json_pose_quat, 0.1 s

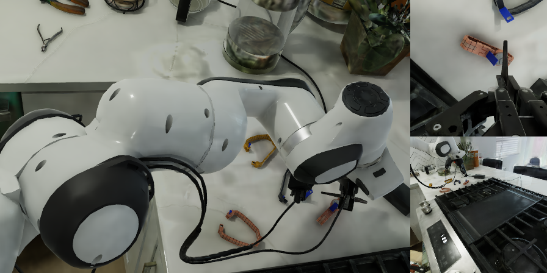R 762 -230 79, 31 -20 -93, 89 41 20, 9. Camera 75 -217 869, 56 28 -78, 64 -74 20
{"arm": {"position": [0.762, -0.230, 0.079], "rotation": [0.187, 0.542, 0.819, -0.001], "gripper": 0.009}}

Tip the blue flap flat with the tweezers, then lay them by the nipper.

{"arm": {"position": [0.783, -0.267, 0.080], "rotation": [0.214, 0.605, 0.767, -0.010], "gripper": 0.000}}
